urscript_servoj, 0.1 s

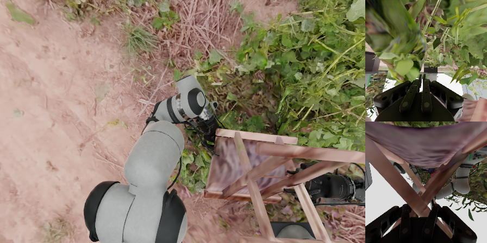R joints -18 5 -11 -159 72 74 11, 318 -164 407, 14 98 16, -99 15 -6, 53. L joints -5 54 -12 -94 -33 91 -29, 384 -1 160, -80 -46 -38, 50 -87 0, 7. Camera 487 145 1055, 3 3 -100, -1 -100 -3
servoj([-0.3226, 0.0836, -0.1877, -2.7822, 1.2633, 1.2947, 0.1906]) # right
rq_move(103) # right
servoj([-0.0918, 0.9377, -0.2155, -1.6403, -0.5825, 1.5877, -0.5052]) # left
rq_move(234) # left

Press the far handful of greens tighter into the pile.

rq_move(217) # right
servoj([-0.0671, 0.8417, -0.1951, -1.7932, -0.5707, 1.6391, -0.4420]) # left
rq_move(233) # left
